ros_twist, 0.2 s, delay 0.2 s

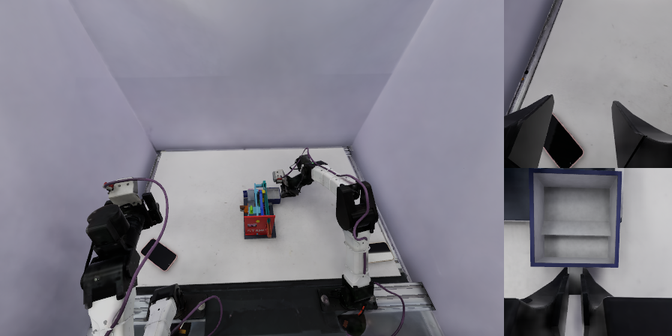R 430 -124 42, 1 70 -71, 100 0 1, 12. L 240 359 323, 91 20 -37, 21 -98 0, 60. Camera -55 41 878, 62 -2 -79, -4 -100 0

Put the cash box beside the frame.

right_twist: {linear: {x: -0.004, y: 0.032, z: 0.000}, angular: {x: 0.00, y: 0.00, z: 0.00}}
right_gripper: {position: 0.000}
left_twist: {linear: {x: 0.000, y: 0.000, z: 0.000}, angular: {x: 0.00, y: 0.00, z: 0.00}}
left_gripper: {position: 0.060}
